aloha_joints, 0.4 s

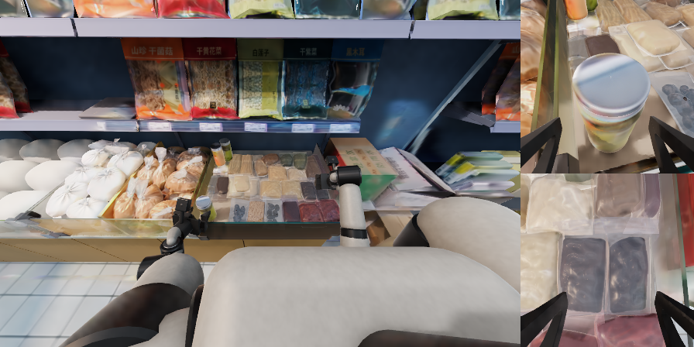R joints 13 4 3 -135 -25 85 -28, 512 -243 124, 58 -1 -81, -1 -100 0, 75. L joints 57 27 37 -143 23 22 -27, 374 309 104, 88 -19 -44, -21 -98 0, 77. Torso joints 709. Base. Camera 65 61 647, 70 0 -72, 0 -100 0
[0.993, 0.472, 0.641, -2.503, 0.401, 0.375, -0.476, 0.86, 0.235, 0.078, 0.051, -2.351, -0.440, 1.476, -0.491, 0.83, 0.709, 0.000, 0.000, 0.000]

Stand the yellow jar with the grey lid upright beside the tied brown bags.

[1.032, 0.388, 0.681, -2.523, 0.372, 0.327, -0.568, 0.87, 0.235, 0.078, 0.051, -2.351, -0.440, 1.476, -0.491, 0.83, 0.709, 0.000, 0.000, 0.000]
